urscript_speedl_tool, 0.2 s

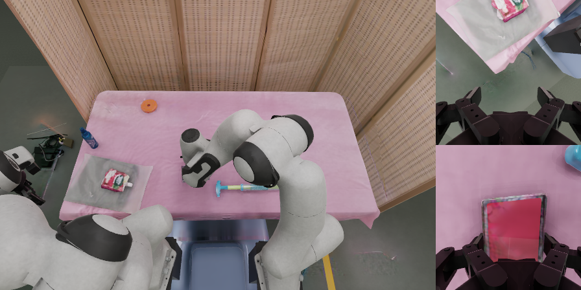R -88 1122 513, -1 100 0, 11 0 -99, 77. L -601 840 304, 0 100 0, 74 0 -68, 85. Camera 1131, 1 86 51, 100 -2 0

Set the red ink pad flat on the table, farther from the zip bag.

speedl(in_tool([0.039, -0.017, -0.126, -0.01, 0.01, -0.04]), a=5) # right
rq_move(142) # right
speedl(in_tool([0.000, 0.000, 0.000, 0.00, 0.00, 0.00]), a=5) # left
rq_move(0) # left
